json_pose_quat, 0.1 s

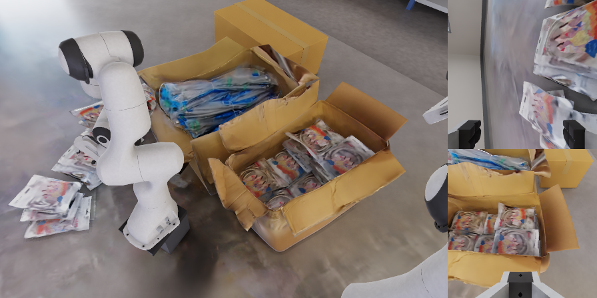R 618 -305 614, 17 44 -88, 93 -37 0, 0. L 15 797 259, -46 76 -46, 23 -39 -89, 75. Camera -297 -109 1257, 52 34 -78, 54 -84 0
{"right": {"position": [0.618, -0.305, 0.614], "rotation": [0.138, -0.803, -0.545, -0.200], "gripper": 0.000}, "left": {"position": [0.015, 0.797, 0.259], "rotation": [0.502, -0.823, -0.226, 0.139], "gripper": 0.075}}

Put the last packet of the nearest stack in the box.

{"right": {"rotation": [0.137, -0.803, -0.545, -0.199]}, "left": {"position": [-0.027, 0.809, 0.228], "rotation": [0.491, -0.813, -0.266, 0.164], "gripper": 0.078}}
